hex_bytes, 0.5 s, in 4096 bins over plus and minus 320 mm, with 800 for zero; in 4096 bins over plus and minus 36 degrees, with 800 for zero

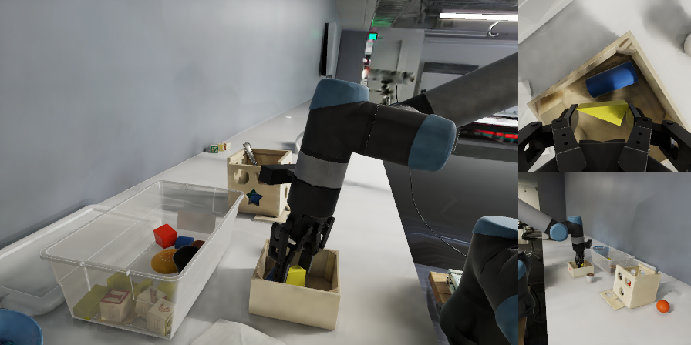R 78 308 487, -14 99 -4, 70 13 70, 55. Camera 361, 2 29 96, 100 -7 0

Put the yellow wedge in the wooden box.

80180180880F8017F23A3
